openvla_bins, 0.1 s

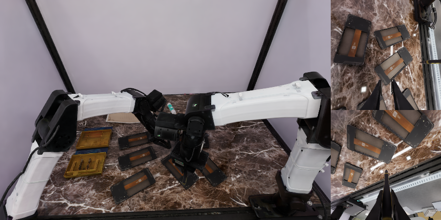R 67 200 533, -3 80 59, 87 31 -37, 15. L 12 143 681, 56 77 31, 7 34 -94, 17. Camera 622, -1 -78 -63

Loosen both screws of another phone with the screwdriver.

128 129 128 128 128 128 0 128 129 129 127 128 129 44
